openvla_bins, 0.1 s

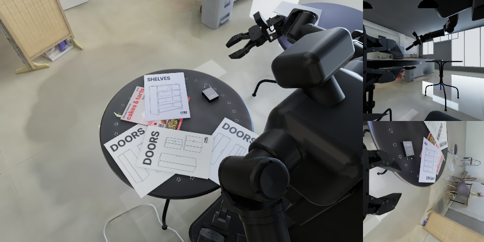R 233 -340 1263, -79 36 50, -12 -89 45, 63. L 190 257 1017, 34 -77 54, -1 57 82, 35. Camera 981, 0 -57 -82

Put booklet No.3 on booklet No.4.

128 128 128 128 128 128 149 128 128 128 128 128 128 0
